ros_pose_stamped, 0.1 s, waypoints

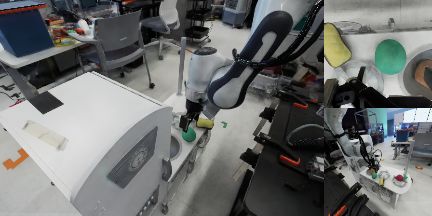R 597 62 94, 1 0 -100, 0 100 0, 87. Camera 381 525 638, 48 -58 -66, -77 -64 0
pose: {position: {x: 0.5971, y: 0.0619, z: 0.0939}, orientation: {x: -0.002, y: 1.000, z: -0.002, w: 0.005}}
gripper: {position: 0.0866}

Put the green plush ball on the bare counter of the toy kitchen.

pose: {position: {x: 0.5668, y: 0.0634, z: 0.1420}, orientation: {x: 0.003, y: 1.000, z: -0.003, w: -0.001}}
gripper: {position: 0.0870}
